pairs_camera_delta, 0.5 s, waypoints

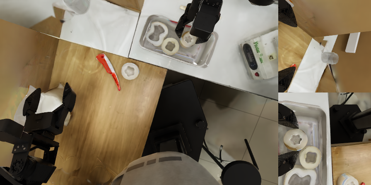R 176 -191 605, -4 29 96, -94 -35 7, 55. L -270 -28 539, -8 -85 52, 98 -18 -13, 92. Camera 700, -12 11 -99

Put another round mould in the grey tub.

R: position x=-2 y=-2 z=+10 rotation rx=-0.1 ry=+0.1 rz=+0.0 grip=-41
